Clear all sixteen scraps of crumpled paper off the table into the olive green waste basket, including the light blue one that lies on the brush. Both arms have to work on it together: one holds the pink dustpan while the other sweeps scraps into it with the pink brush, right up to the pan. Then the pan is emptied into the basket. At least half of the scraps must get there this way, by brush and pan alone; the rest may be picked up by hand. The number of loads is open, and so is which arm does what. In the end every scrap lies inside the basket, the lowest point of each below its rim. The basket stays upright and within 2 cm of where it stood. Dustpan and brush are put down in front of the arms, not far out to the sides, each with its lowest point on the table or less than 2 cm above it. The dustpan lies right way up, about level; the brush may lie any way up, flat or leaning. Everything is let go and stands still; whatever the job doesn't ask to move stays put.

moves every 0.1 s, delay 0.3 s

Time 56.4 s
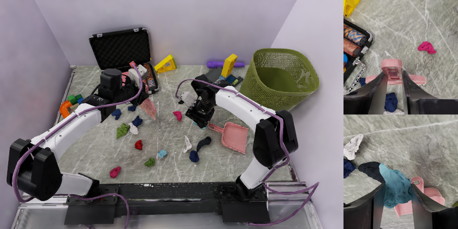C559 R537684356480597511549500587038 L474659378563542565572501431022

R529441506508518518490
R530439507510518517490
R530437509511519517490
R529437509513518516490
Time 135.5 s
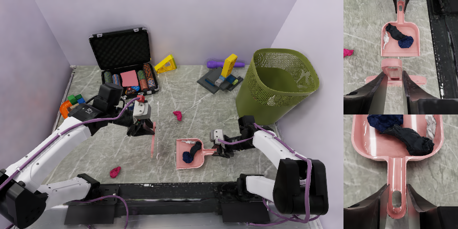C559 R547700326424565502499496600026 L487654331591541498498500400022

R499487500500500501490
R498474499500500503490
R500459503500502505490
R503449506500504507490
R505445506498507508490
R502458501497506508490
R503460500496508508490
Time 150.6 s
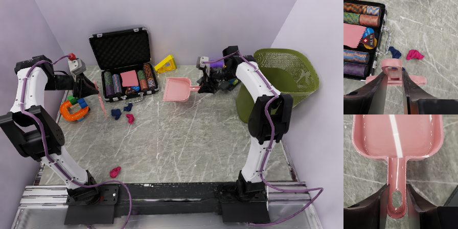C559 R531671392422562510510496599026 L424655379583542538541500409022

R460521494497481506490
R462519492496483506490
R468516487495485506490 L500501501
R473510485494488506490
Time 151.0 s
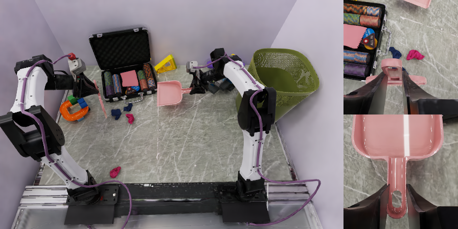C559 R522680396421561499494492600026 L424655379583542538541501409022

R476505486494490506490
R478502485494491506490
R480501484493492506490
R483500483493494505490
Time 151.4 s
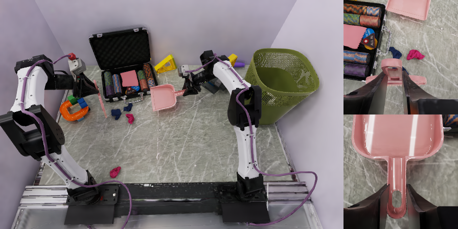C559 R514688399422561490481491598026 L424655379583542537540501409022

R485501482492495505490 L500500500
R485502482492495505490
R485504484493495505490
R485505484493495505490 L500501500
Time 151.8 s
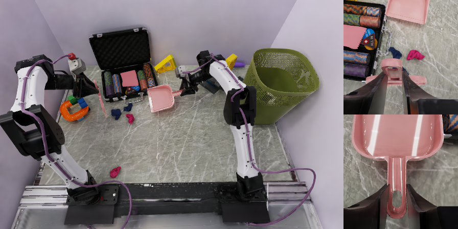C559 R512689400422561488477490597026 L424655379583541537540501408022

R486503483492496505490
R487499484492497505490
R488496484493497506490
R488495484493497506490
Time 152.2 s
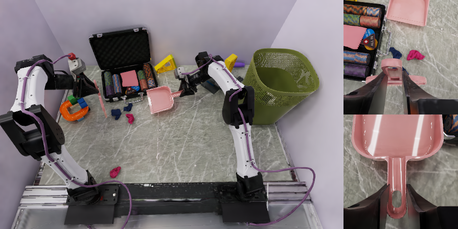C559 R511691400422561486475490596026 L424655379583541537540501408022

R489495484493497506490
R489495483492497505490
R490496485493498505490
R492497488495498504490
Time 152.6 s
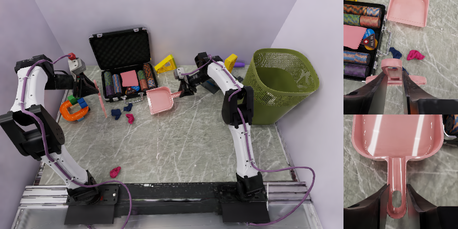C559 R511692400422561486474490596026 L424655379583541537540501408022

R495498493497499503490
R499500496
R502502498
R502503499
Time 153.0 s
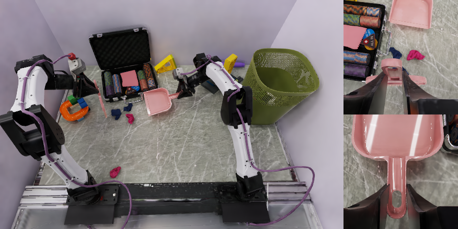C559 R508690396420557481472493596026 L424655379583541537540501408022

R503503500
R502502501
R502500502
R502500502
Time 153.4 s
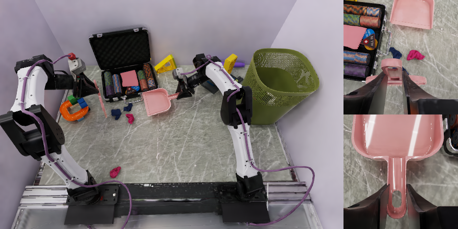C559 R507690395419556480472495596026 L424655379583541537540501408022

R502500502
R502500502
R502500502
R502500502
R502500502
R502500501
R502500501
R502504501501501498490 L500501501500501500490
R502508501501501497490 L500502501
R503512501501501495490 L500503501
R504511504503501494490 L500504501
R505512506504500493490 L500504501
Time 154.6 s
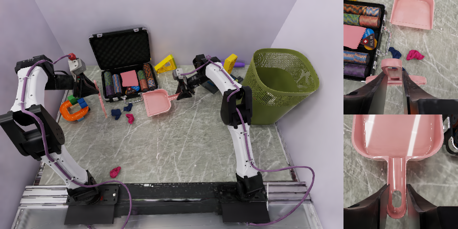C559 R508692395420556479472496596026 L424655379583541537540501408022

R505515505504500492490 L500506501
R504514504503500492490 L500506501
R503513503503500493490 L500506501
R501513502502500494490 L499516502
